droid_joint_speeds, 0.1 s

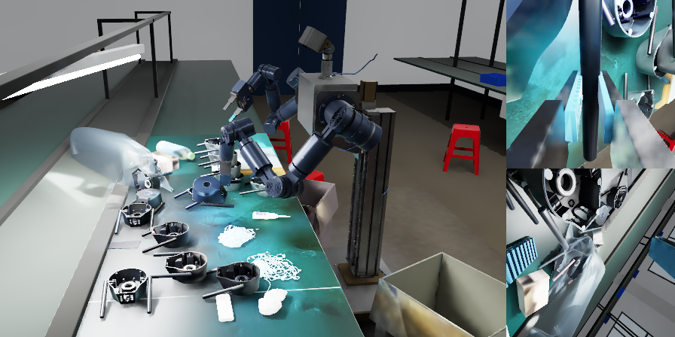R joints 131 -53 94 129 71 -106 81, 367 -424 346, 62 48 -62, 30 59 75, 92. L joints -123 -102 138 -95 -36 93 -59, 412 24 165, 2 -55 -83, -9 -83 55, 12. Camera 490 1835 884, -10 -93 -34, -99 11 0

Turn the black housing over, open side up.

[0.00, 0.00, 0.00, 0.00, 0.00, 0.00, 0.00, 0.00, 0.11, 0.15, -0.10, -0.35, -0.29, -0.01, 0.87, 1.00]
